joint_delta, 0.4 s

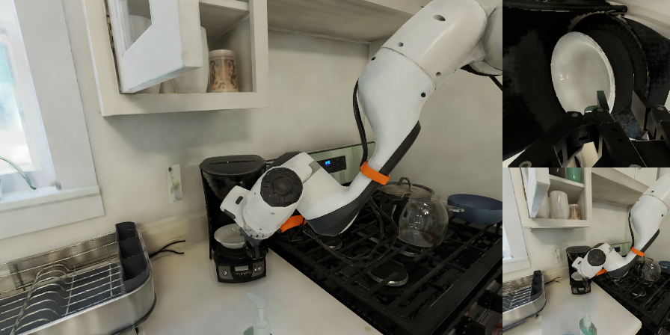R joints 40 31 0 -107 -80 142 29, 612 386 114, 72 -18 -67, -65 15 -74, 30. Camera 60 682 465, 84 -49 -23, -51 -86 -4

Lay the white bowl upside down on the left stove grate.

R485580487579494524495499
